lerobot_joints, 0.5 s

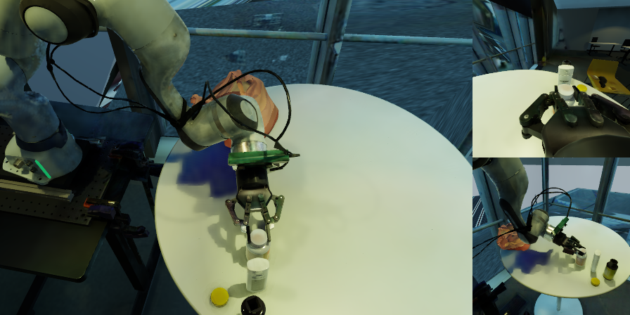R joints -3 36 5 -113 -96 109 -33, 633 -197 90, 26 -92 -30, -96 -27 0, 40. Camera 655 -604 862, -11 63 -77, 98 18 0
{"j1.pos": -2.7, "j2.pos": 36.1, "j3.pos": 4.6, "j4.pos": -113.2, "j5.pos": -96.0, "j6.pos": 109.4, "j7.pos": -32.6, "grip.pos": 45}

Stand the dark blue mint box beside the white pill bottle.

{"j1.pos": -3.0, "j2.pos": 36.2, "j3.pos": 5.0, "j4.pos": -113.2, "j5.pos": -95.5, "j6.pos": 109.4, "j7.pos": -32.8, "grip.pos": 76}
